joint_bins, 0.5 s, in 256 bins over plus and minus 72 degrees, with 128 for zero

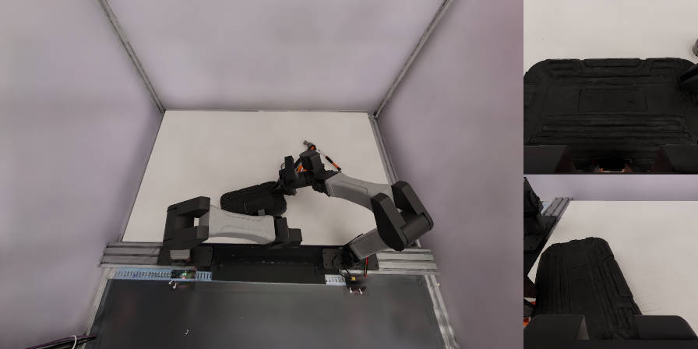R joints 31 89 43 2 -51 -36, 241 -27 75, -1 90 -43, 100 1 -1, 10. L joints -85 107 70 -70 -48 -110, 123 34 47, 72 26 -65, 32 -95 -3, 25. Camera -123 14 843, 49 1 -87, 2 -100 0

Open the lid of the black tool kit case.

129 131 136 123 129 128 35 132 120 132 123 127 135 69
